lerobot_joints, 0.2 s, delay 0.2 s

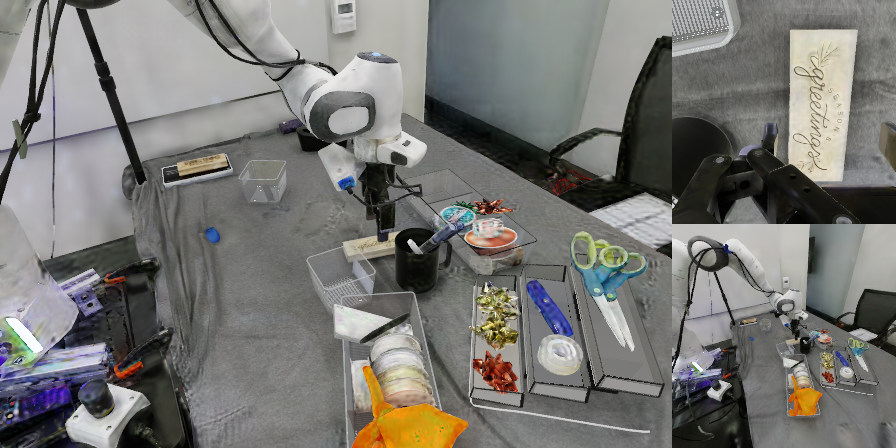R joints -6 39 1 -104 -1 142 8, 641 -52 63, -2 1 -100, 23 97 0, 71. Camera 251 -734 618, 33 75 -57, 90 -44 -7
{"j1.pos": -5.7, "j2.pos": 38.9, "j3.pos": 0.9, "j4.pos": -104.3, "j5.pos": -0.7, "j6.pos": 142.3, "j7.pos": 7.6, "grip.pos": 86}

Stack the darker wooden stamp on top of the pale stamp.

{"j1.pos": -5.3, "j2.pos": 44.4, "j3.pos": 0.4, "j4.pos": -103.7, "j5.pos": -0.9, "j6.pos": 148.1, "j7.pos": 8.4, "grip.pos": 86}
